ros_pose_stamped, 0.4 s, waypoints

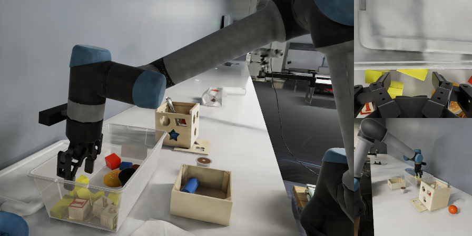R 633 199 49, 14 1 -99, 5 -100 0, 70. Camera 302 620 361, 23 -93 -29, -96 -26 7
pose: {position: {x: 0.6328, y: 0.1989, z: 0.0494}, orientation: {x: -0.997, y: -0.025, z: -0.071, w: 0.002}}
gripper: {position: 0.0699}

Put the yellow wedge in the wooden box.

pose: {position: {x: 0.6358, y: 0.1985, z: 0.0359}, orientation: {x: -0.997, y: -0.025, z: -0.069, w: 0.001}}
gripper: {position: 0.0700}
